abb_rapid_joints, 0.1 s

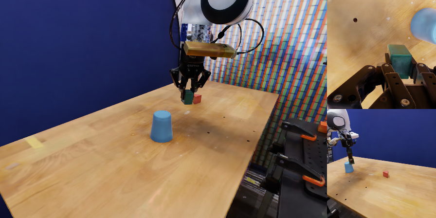R joints 13 12 -2 -135 4 149 47, 513 105 128, 2 3 -100, 63 78 4, 28. Camera 242 600 330, 54 -73 -41, -79 -61 3
MoveAbsJ [13.5,11.9,-2.1,-134.5,3.6,149.3,47.3], vmax, fine, tool0;
g_MoveTo 27.7;

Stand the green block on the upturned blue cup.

MoveAbsJ [17.0,15.5,-1.5,-127.8,0.9,144.4,54.2], vmax, fine, tool0;
g_MoveTo 0.0;
